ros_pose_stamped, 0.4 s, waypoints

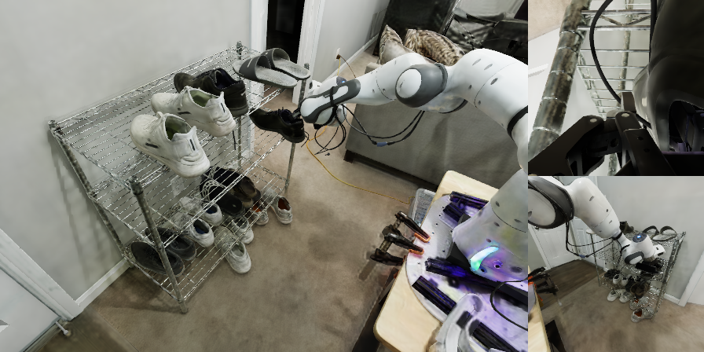R 801 -340 -68, 65 -13 -75, 7 99 -11, 32. Camera 220 673 661, 42 -58 -70, -79 -61 4
pose: {position: {x: 0.8014, y: -0.3398, z: -0.0679}, orientation: {x: 0.015, y: 0.935, z: -0.063, w: 0.349}}
gripper: {position: 0.0323}

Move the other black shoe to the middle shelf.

pose: {position: {x: 0.7252, y: -0.3139, z: -0.0016}, orientation: {x: 0.012, y: 0.938, z: -0.056, w: 0.341}}
gripper: {position: 0.0320}
